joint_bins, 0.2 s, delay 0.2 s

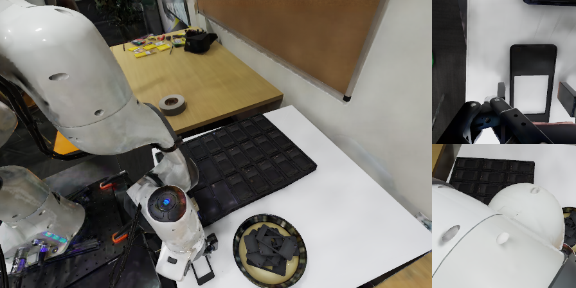R joints -35 35 0 -145 37 181 23, 299 -275 19, -1 0 -100, 99 -11 -1, 63. Camera 304 -496 696, 31 63 -71, 85 -52 -10

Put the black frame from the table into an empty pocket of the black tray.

125 129 129 129 128 127 127 103
